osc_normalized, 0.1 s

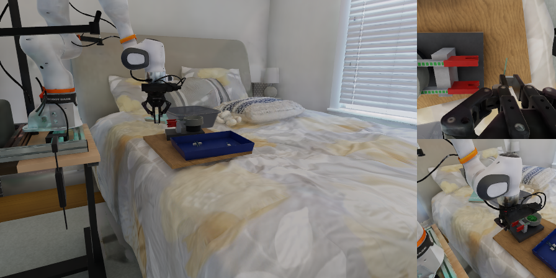R 388 -84 111, 0 4 -100, -99 16 1, 16. Camera 164 -1309 344, 35 90 -25, 93 -36 0

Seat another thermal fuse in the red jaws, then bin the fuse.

[0.050, 0.051, 0.055, -0.002, 0.005, 0.003, 1.00]
